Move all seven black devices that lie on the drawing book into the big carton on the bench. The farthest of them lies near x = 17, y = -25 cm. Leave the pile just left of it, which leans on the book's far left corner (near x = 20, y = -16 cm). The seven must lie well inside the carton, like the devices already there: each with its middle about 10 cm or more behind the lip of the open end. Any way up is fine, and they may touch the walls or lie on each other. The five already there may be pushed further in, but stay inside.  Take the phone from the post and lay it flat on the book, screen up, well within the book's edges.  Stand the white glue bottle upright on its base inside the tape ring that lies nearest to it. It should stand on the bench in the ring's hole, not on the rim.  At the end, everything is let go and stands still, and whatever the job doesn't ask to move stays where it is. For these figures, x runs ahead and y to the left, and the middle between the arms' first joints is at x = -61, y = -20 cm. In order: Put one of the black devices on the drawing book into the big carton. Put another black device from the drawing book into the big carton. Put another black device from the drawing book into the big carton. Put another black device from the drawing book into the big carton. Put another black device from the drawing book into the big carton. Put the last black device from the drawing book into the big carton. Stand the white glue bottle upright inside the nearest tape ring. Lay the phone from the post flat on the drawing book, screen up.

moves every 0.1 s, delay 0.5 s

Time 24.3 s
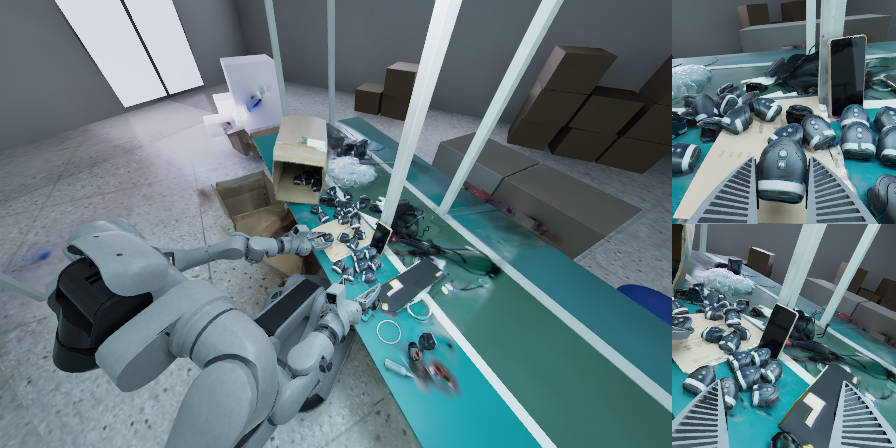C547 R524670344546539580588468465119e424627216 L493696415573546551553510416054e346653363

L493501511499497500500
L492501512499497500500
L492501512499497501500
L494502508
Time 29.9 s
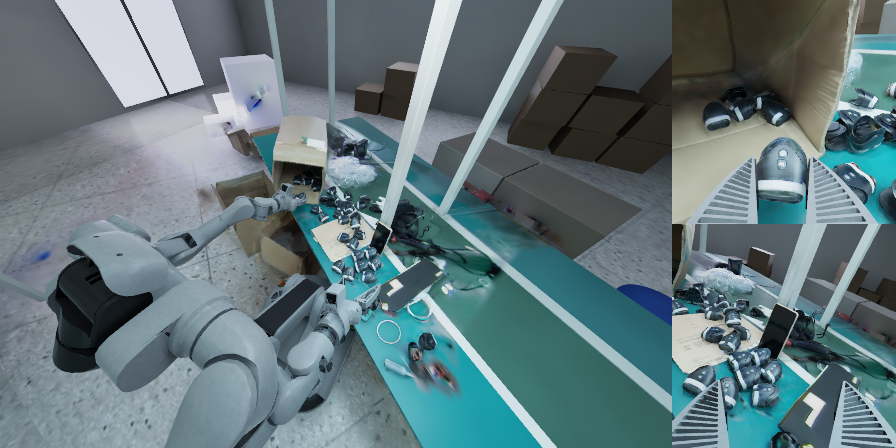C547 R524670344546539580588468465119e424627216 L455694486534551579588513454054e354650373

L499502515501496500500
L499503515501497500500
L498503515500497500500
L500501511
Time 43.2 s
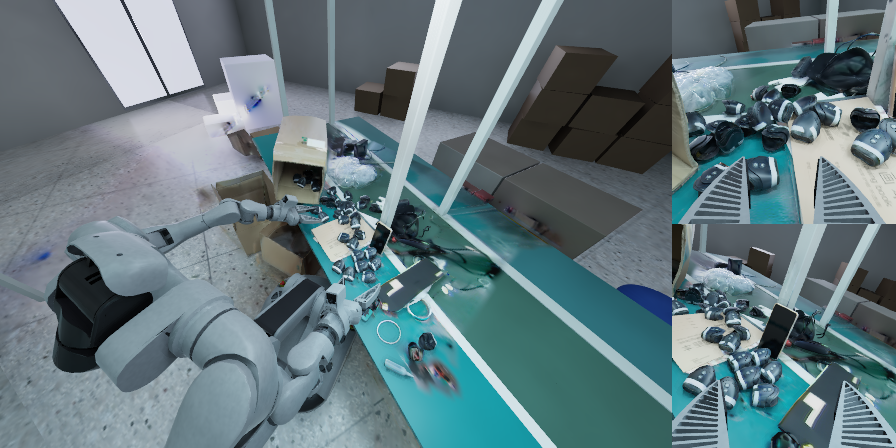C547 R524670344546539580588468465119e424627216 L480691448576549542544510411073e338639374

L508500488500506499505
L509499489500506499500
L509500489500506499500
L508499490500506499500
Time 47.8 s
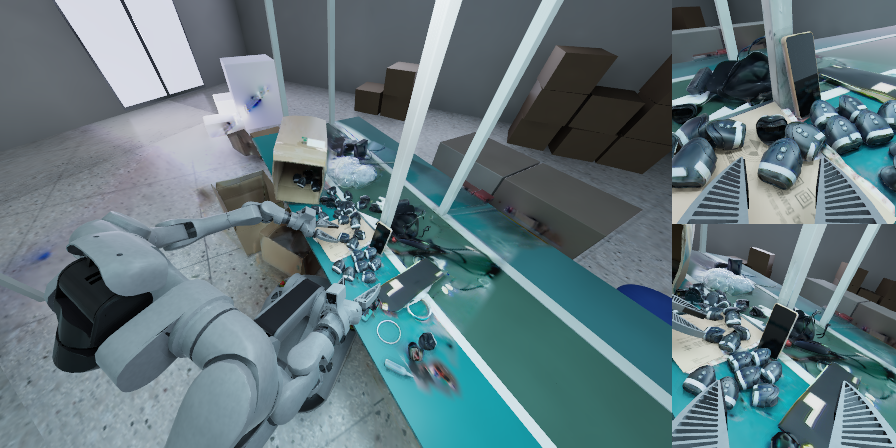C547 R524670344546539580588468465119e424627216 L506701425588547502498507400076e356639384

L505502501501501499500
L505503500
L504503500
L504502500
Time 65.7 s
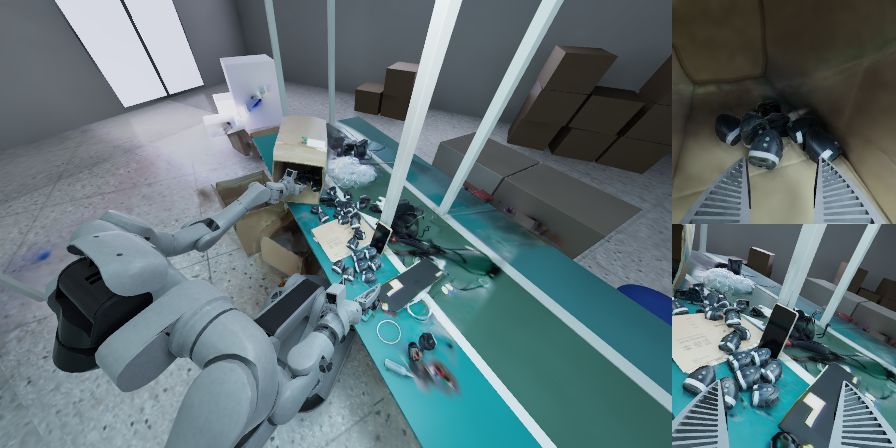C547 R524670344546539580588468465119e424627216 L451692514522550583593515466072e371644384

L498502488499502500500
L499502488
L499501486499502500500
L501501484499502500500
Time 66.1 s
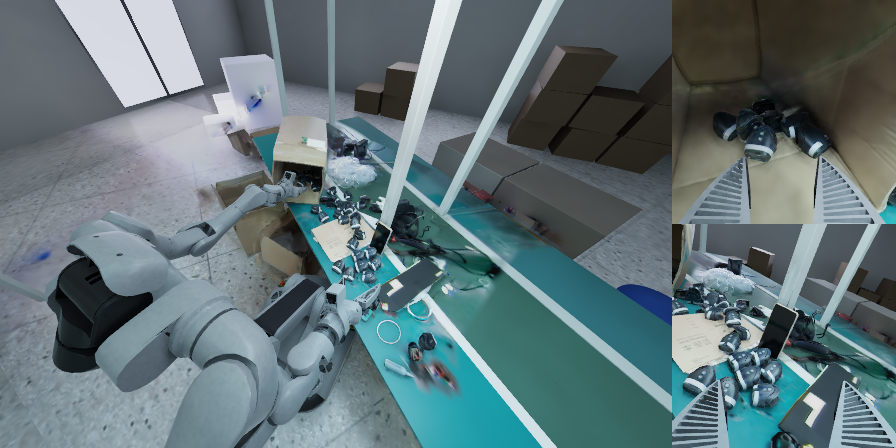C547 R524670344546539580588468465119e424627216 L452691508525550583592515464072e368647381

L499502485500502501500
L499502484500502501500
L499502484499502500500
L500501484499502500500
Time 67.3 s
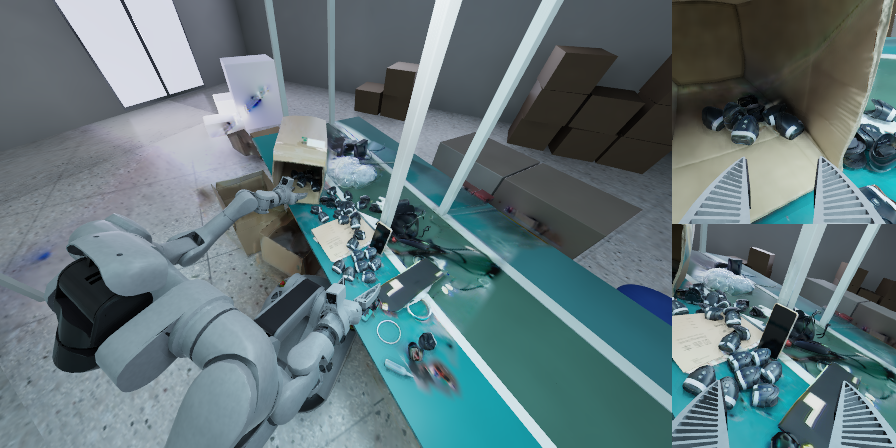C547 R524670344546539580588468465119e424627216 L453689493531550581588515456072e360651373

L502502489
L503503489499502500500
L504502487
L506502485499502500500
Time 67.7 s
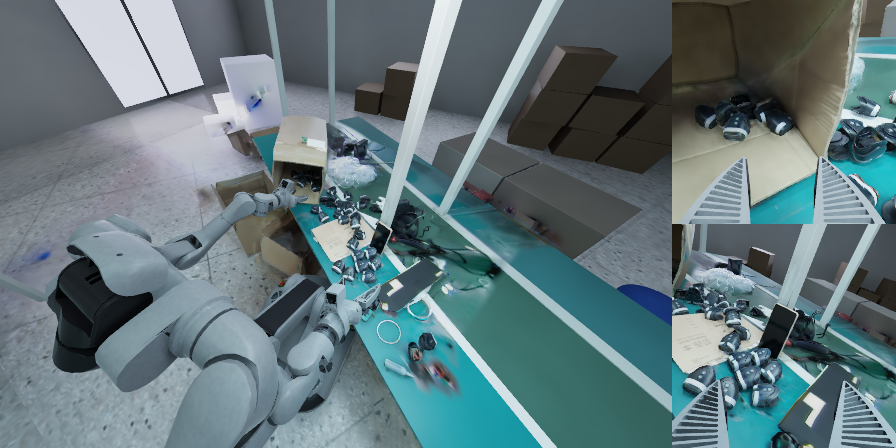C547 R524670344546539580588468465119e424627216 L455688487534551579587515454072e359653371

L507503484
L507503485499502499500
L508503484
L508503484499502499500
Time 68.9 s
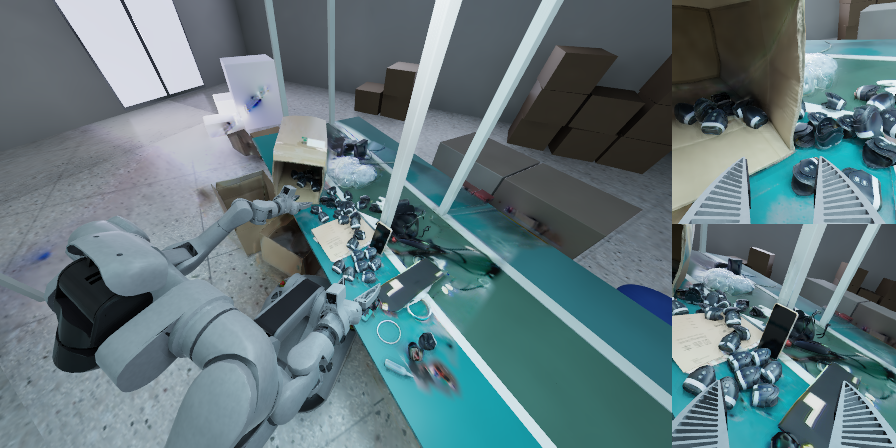C547 R524670344546539580588468465119e424627216 L462688473539551577585513448072e357656366

L506502490
L506501490499501500500
L507501489
L509502487499502500500
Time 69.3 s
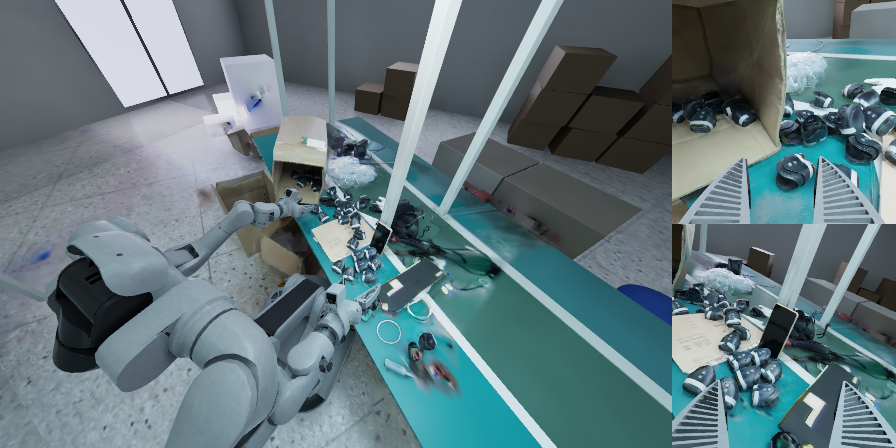C547 R524670344546539580588468465119e424627216 L466688468541551575584512446072e359657365

L509503487
L509503487499501499500
L509502487
L509501487499501499500
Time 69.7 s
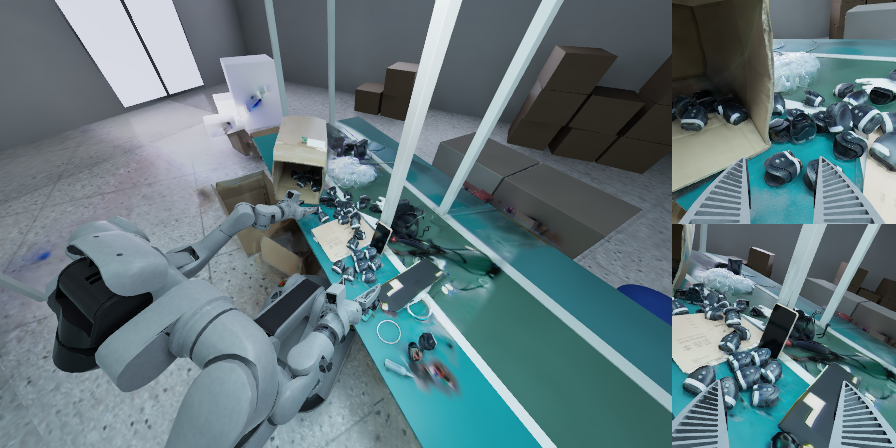C547 R524670344546539580588468465119e424627216 L469689464542552575583511445072e360658363

L506501491e499499501
L505502491e499499502
L507501491500501500500
L509499489
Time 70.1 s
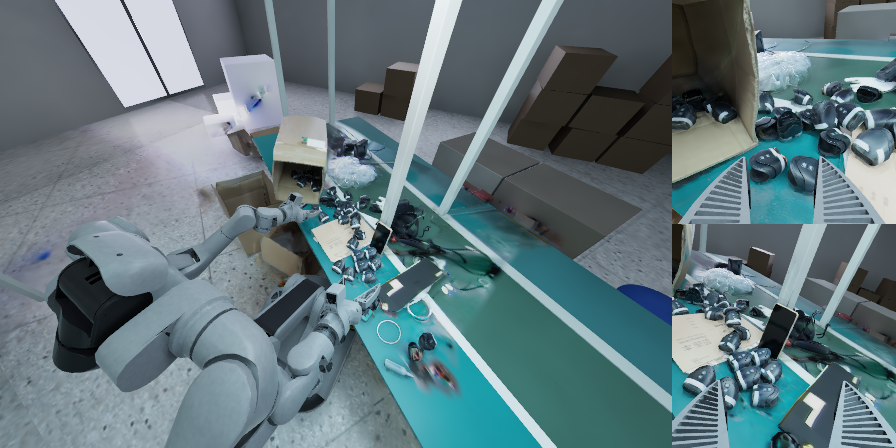C547 R524670344546539580588468465119e424627216 L473689459544552573582510444072e362659362

L510499488499501499500
L510500488
L510502487499502499500
L510502486
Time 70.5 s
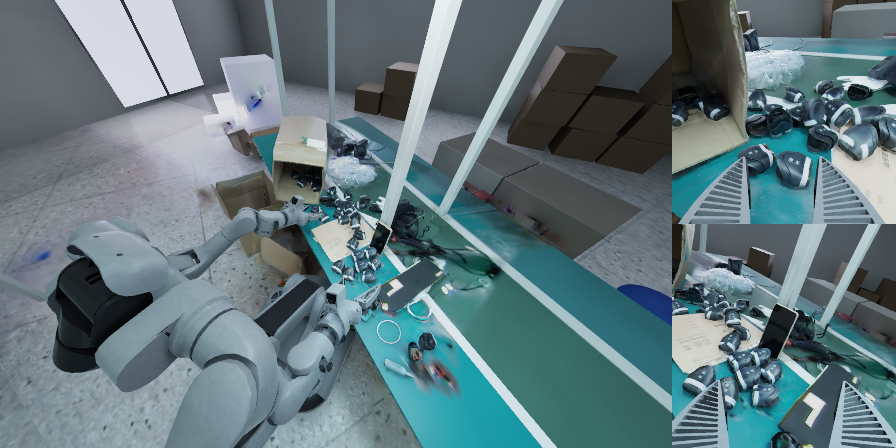C547 R524670344546539580588468465119e424627216 L476690455545553572581509443072e362660362

L507501490
L506500492499501500500
L507501490
L509501488499501499500
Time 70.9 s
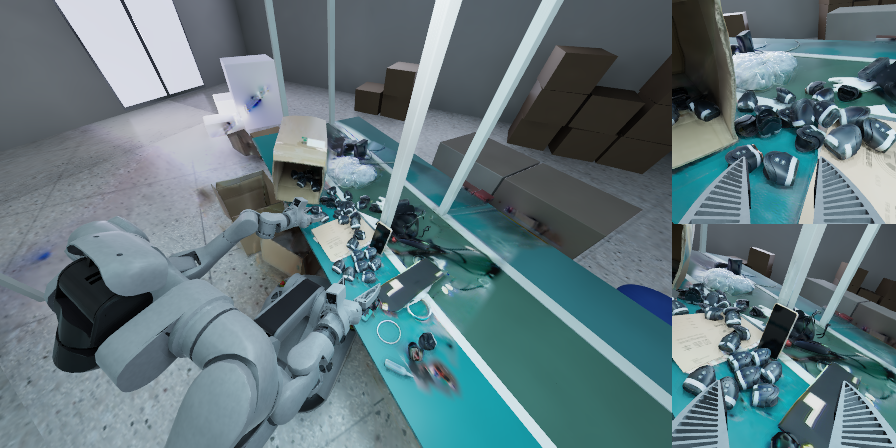C547 R524670344546539580588468465119e424627216 L480689451546552571581508441072e364660361

L509500488
L509501488500501499500
L509501488
L508500489499501500500
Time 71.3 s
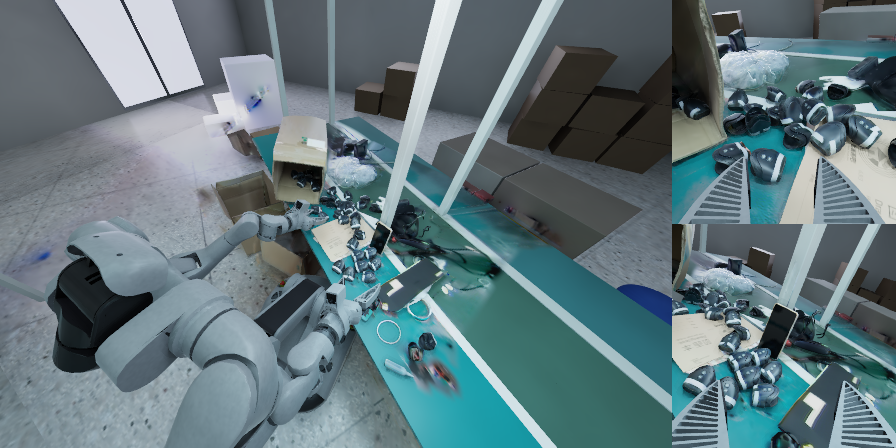C547 R524670344546539580588468465119e424627216 L483690446548553570580507440072e365661360

L506500492
L507501491
L509501489499501499500
L509500489
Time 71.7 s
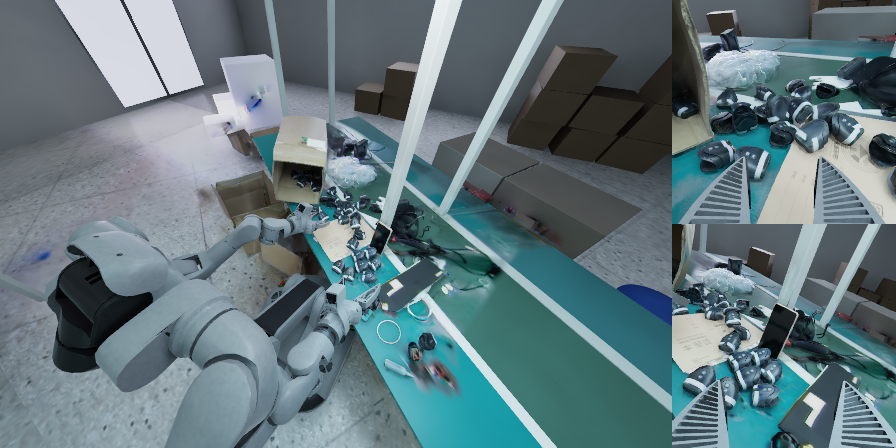C547 R524670344546539580588468465119e424627216 L487690441550553569579506438072e367662358

L508500489500501499500e506504491
L508501488500502499500
L510503485
L509502487499501500500
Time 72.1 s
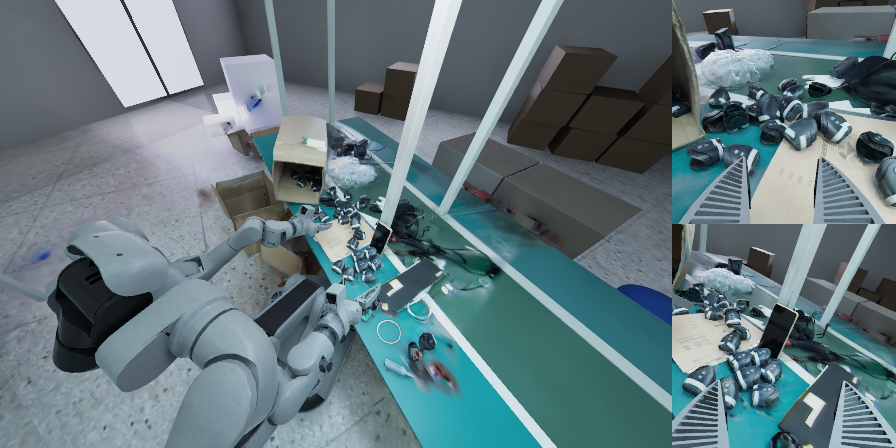C547 R524670344546539580588468465119e424627216 L490690438551553568578506437072e369663357

L506501492
L506502492499501500500
L507502490
L508502488e507503491
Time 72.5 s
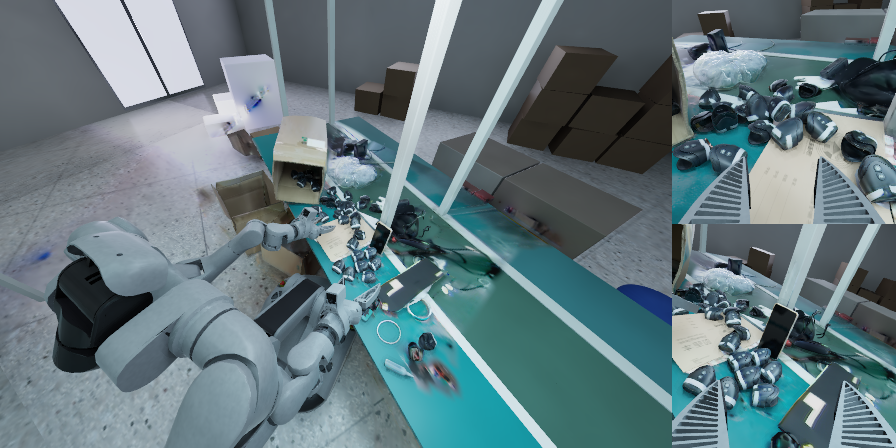C547 R524670344546539580588468465119e424627216 L493690433553553567577505436072e371664355

L508502489499501500500e507504490
L509503486
L509503487499501500500
L508503487499501500500
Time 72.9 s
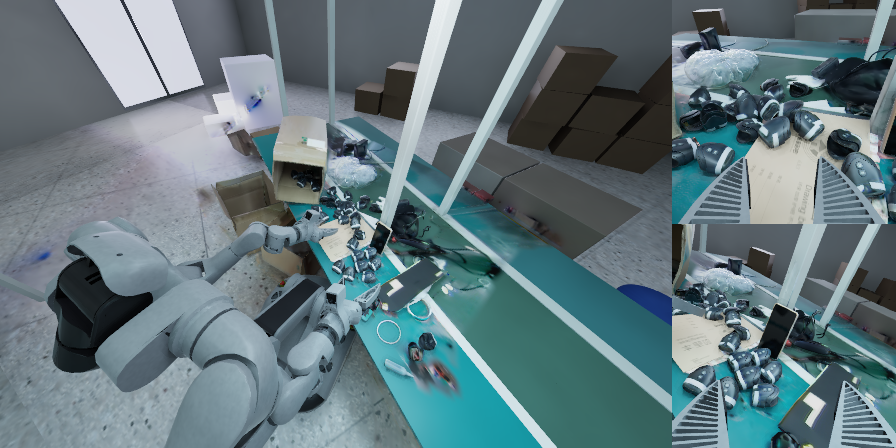C547 R524670344546539580588468465119e424627216 L497690429554553565576503435072e373664354

L505502492
L505502492500501499500
L507502490
L508503489499501500500e506502492
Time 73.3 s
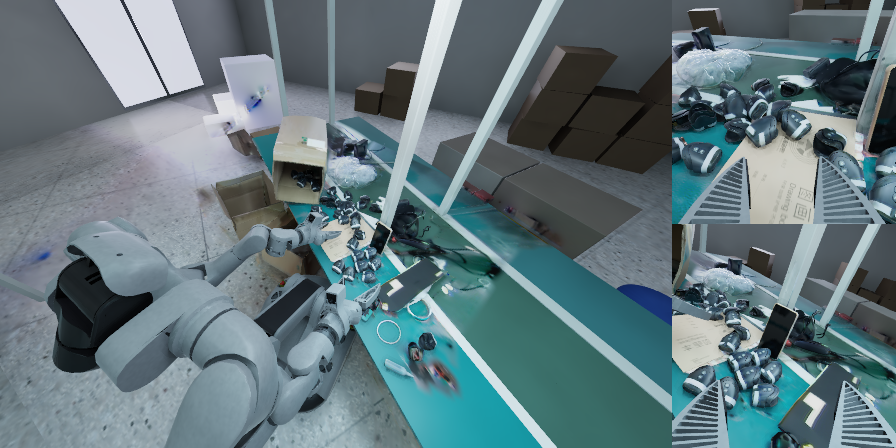C547 R524670344546539580588468465119e424627216 L501690424555553564575503434072e376665351

L507502490
L508502488499501500500
L505503492
L503502494499500500500
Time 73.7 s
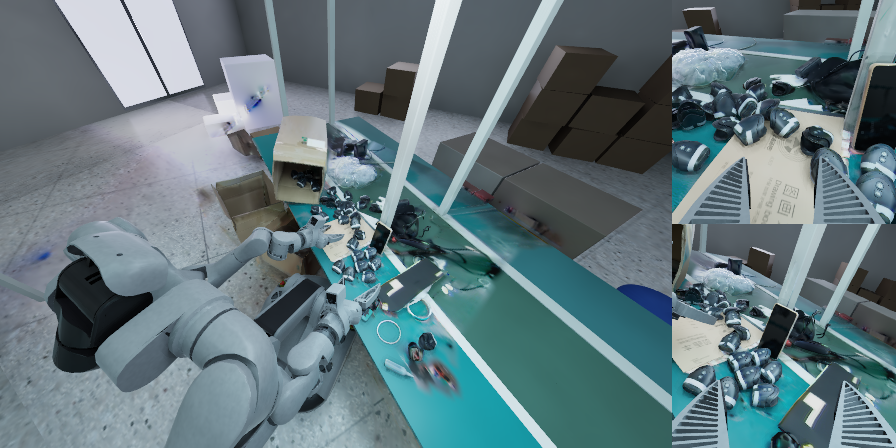C547 R524670344546539580588468465119e424627216 L504690420557553563574502432072e378666350

L504501494
L505502493499501500500
L504502494
L504501494e502502492
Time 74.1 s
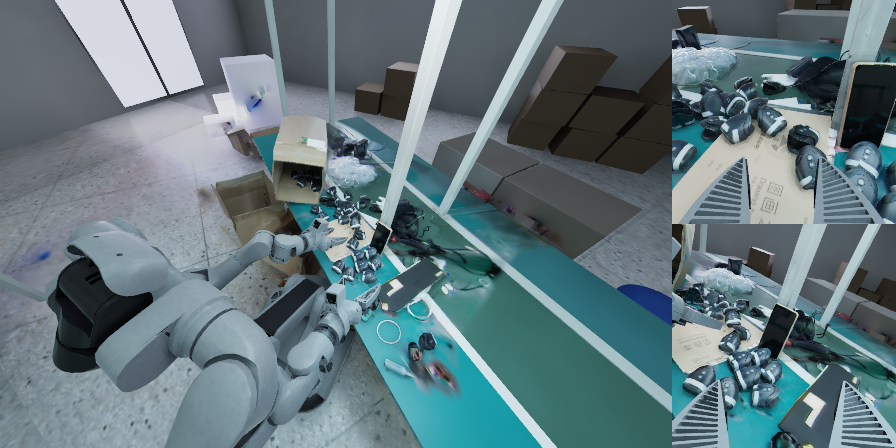C547 R524670344546539580588468465119e424627216 L507691416558553562573501431072e380666348

L504501494e502502492
L504503493499501499500
L503503494
L502502495
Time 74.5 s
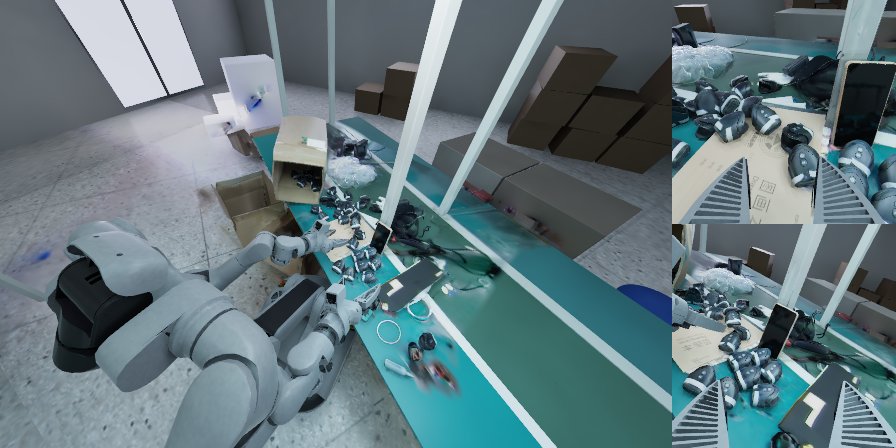C547 R524670344546539580588468465119e424627216 L509691414558554561572500431072e381666347

L502502496
L502502497
L501501498
L501501498
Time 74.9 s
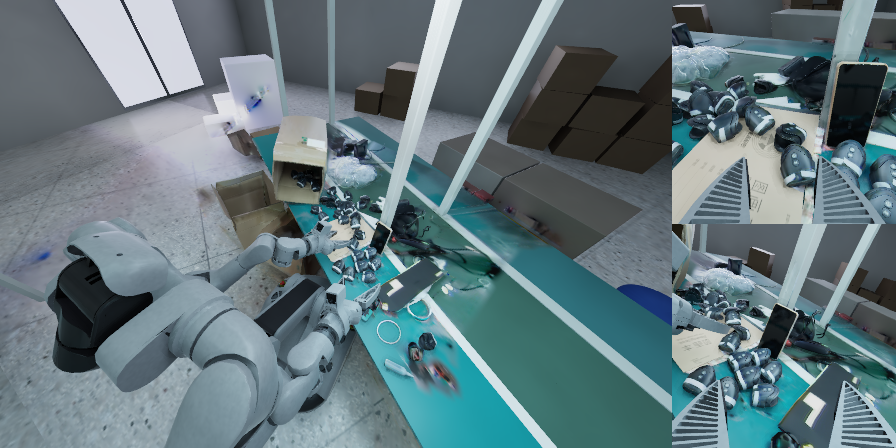C547 R524670344546539580588468465119e424627216 L511691412559553560572499430072e382667345

L501501497
L502501496500501500500
L502501496
L503501496e503501493
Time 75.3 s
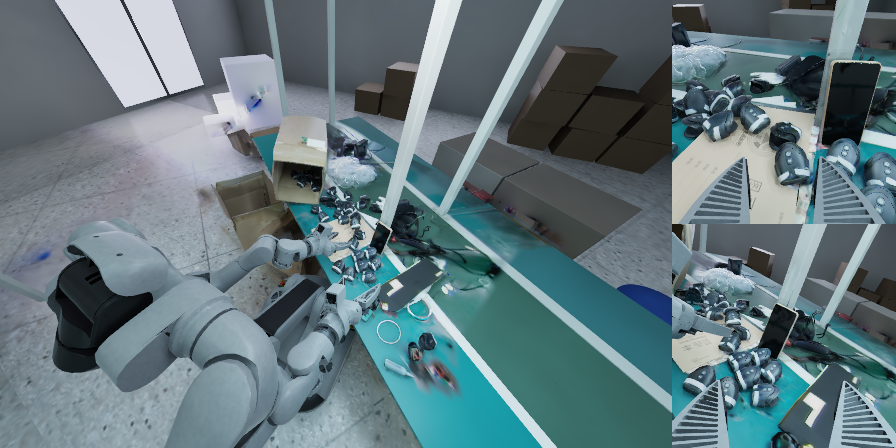C547 R524670344546539580588468465119e424627216 L512691410559554560571499430072e383667345

L503501497e504501492
L501503496
L499503498
L499502499
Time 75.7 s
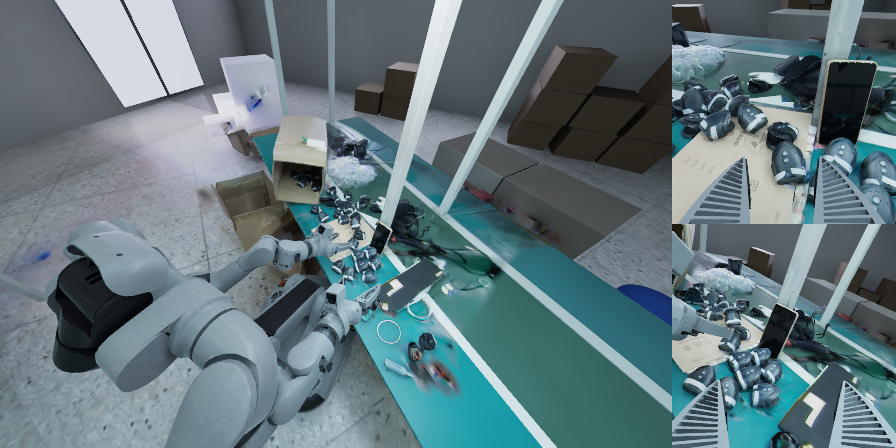C547 R524670344546539580588468465119e424627216 L513691409560554560571499430072e383667344

hold
L499502499
hold
hold
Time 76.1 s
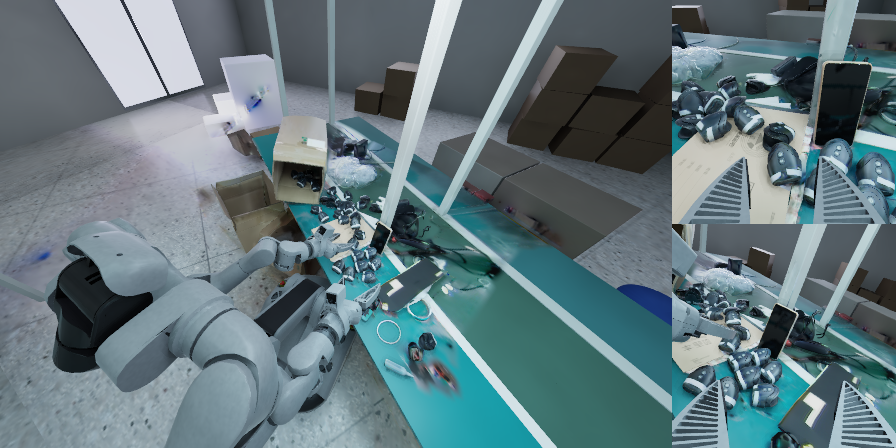C547 R524670344546539580588468465119e424627216 L514691408560553560571499429072e384667343

hold
hold
L503504503499499500500
L506509506
L508509509500498499500
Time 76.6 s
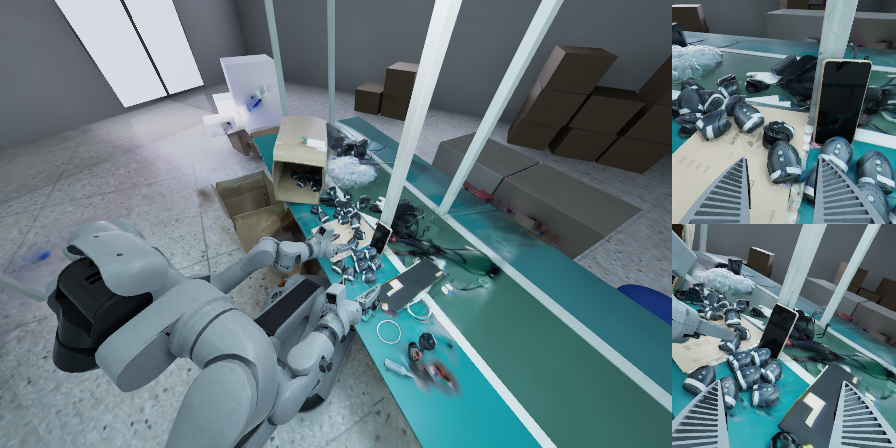C547 R524670344546539580588468465119e424627216 L513691408560553560571499429072e384667342

L508508510501497499500
L508508508
L508508508500498499500
L508507508500497499500
L506503505
L506502505
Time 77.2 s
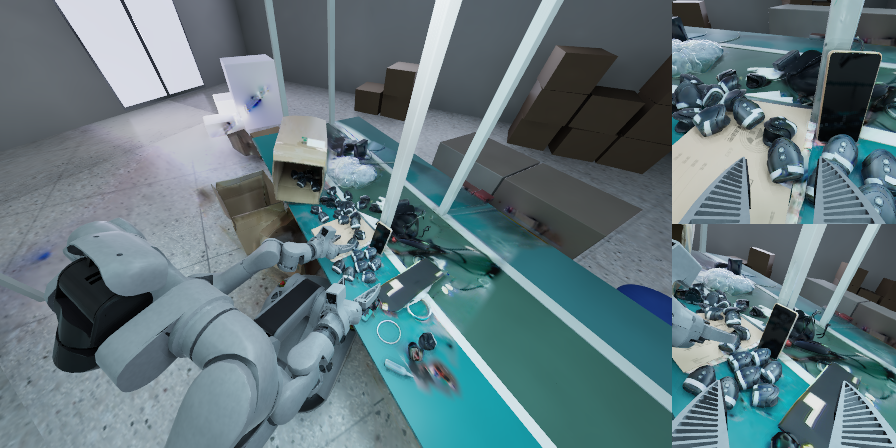C547 R524670344546539580588468465119e424627216 L515696410558554560572499431072e386667343

L506504506
L506505506500498500500
L506504505
L505502505
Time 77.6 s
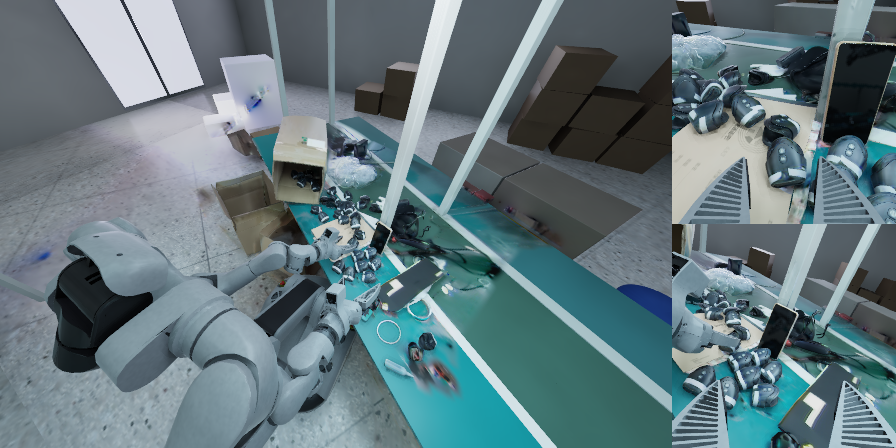C547 R524670344546539580588468465119e424627216 L518700412557554562574498433072e388666343

L504502506
L505502505501499499500
L504501504
L504501503
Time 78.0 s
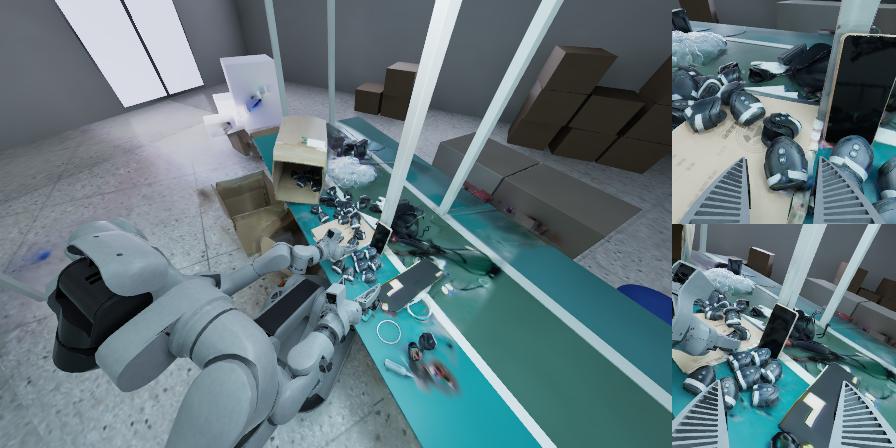C547 R524670344546539580588468465119e424627216 L519703414556555562575498434072e390666344

L504501503
L504501503
L504501503
L504501503
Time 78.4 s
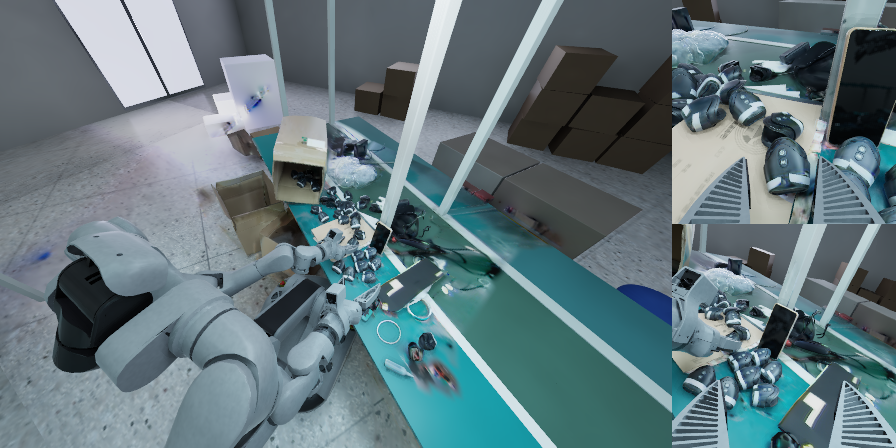C547 R524670344546539580588468465119e424627216 L521704416555554563576499435072e391665345

L503500503
L503500503
L503501503
L503502504
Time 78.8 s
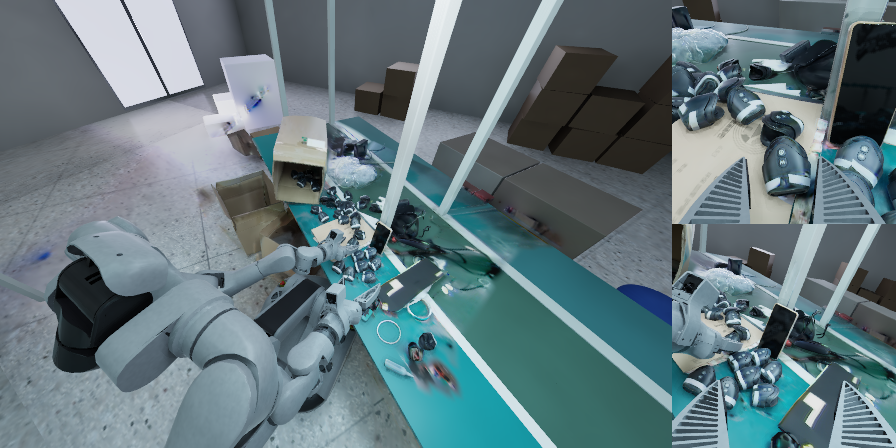C547 R524670344546539580588468465119e424627216 L521706416555554564576499435072e392665345

L504501504
L504501503
L502501501500499500495
L501500501500499500495
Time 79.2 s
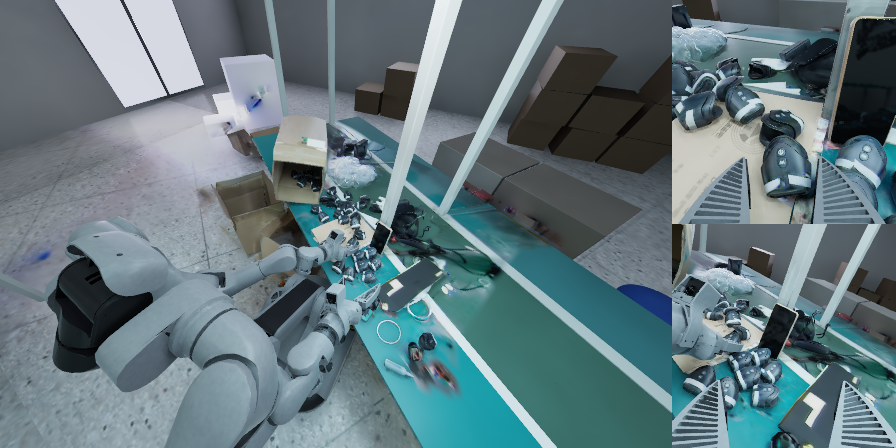C547 R524670344546539580588468465119e424627216 L522707417555554563576498435072e393665346

L501499500500500500494e500499505
L500499501500500500494e499499506
L500499502500500500494
L500499501500500500494
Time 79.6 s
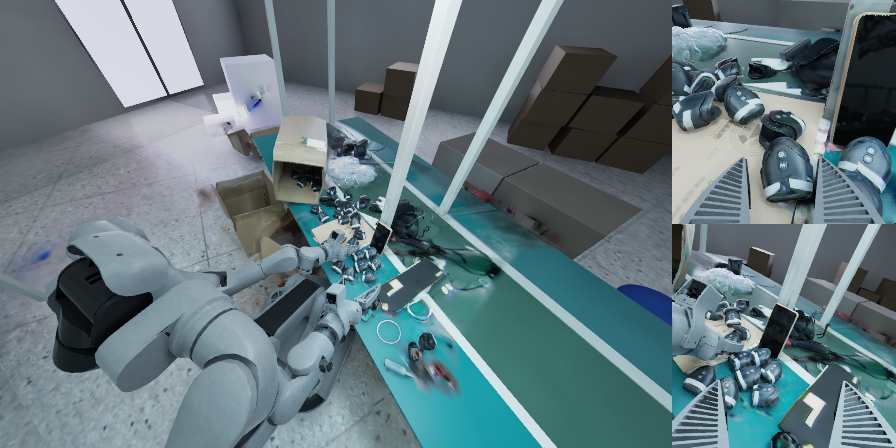C547 R524670344546539580588468465119e424627216 L523708418555554564576499435072e393664346

L500499501500500499494
L500500500500500500494
L501500500500500500494
L501500499500500500494
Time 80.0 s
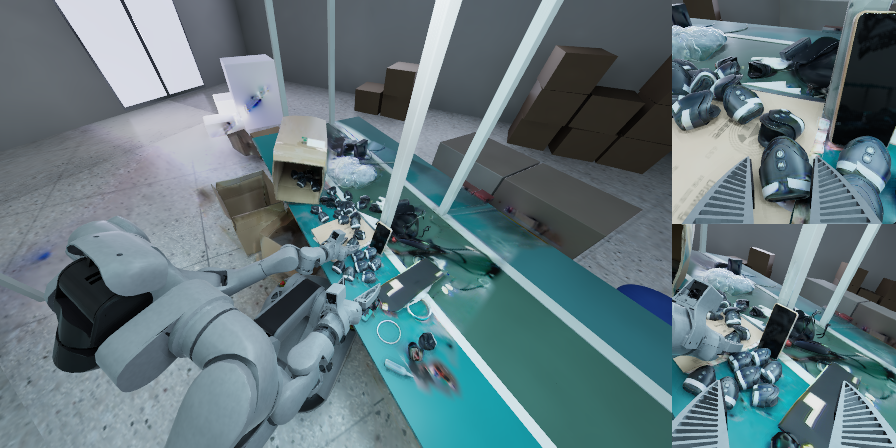C547 R524670344546539580588468465119e424627216 L523708418555554564576499436062e393664347

L500500499500500500494
L500500499500500500495
L500500499500500500495
L500500500500500500507
